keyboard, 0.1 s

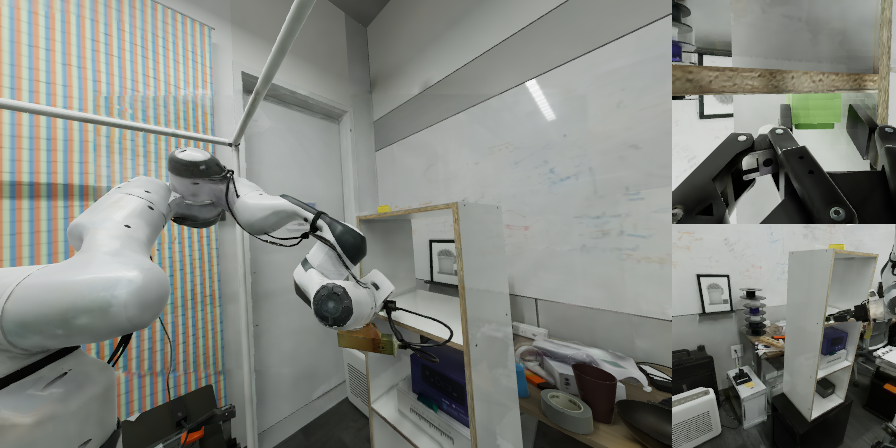R 112 234 640, 37 34 87, -92 0 39, 45. Camera 253, 0 -4 100, 100 6 0

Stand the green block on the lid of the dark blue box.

> x1
